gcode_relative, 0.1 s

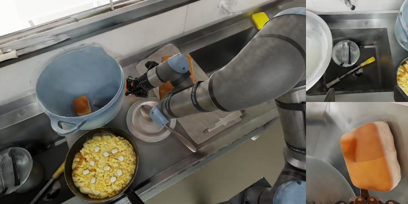R 655 -131 41, 37 61 -70, -56 -45 -69, 1. L 379 407 432, 47 -1 -88, -1 -100 1, 88. Camera 152 5 798, 46 -24 -86, -47 -88 0

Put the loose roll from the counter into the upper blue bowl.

T1 G91 G1 X1.5 Y0.1 Z0.0 A0.0 B0.0 C-0.3 S0.1
